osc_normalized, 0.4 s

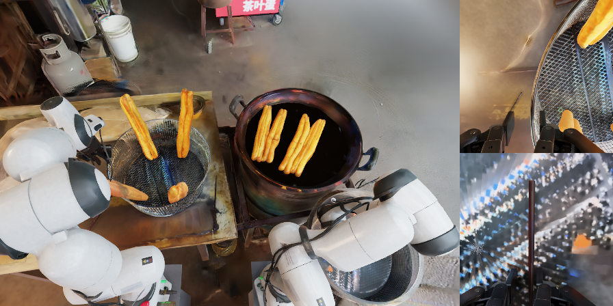R 140 -557 -120, 0 2 -100, -61 80 2, 27. L 455 445 219, 0 -7 -100, 13 -99 7, 35. Camera -116 -41 1182, 53 -3 -85, -3 -100 2

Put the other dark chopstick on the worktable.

[0.002, 0.008, 0.070, 0.023, 0.000, 0.004, 0.46, 0.000, 0.000, 0.000, 0.000, 0.000, 0.000, 0.23]
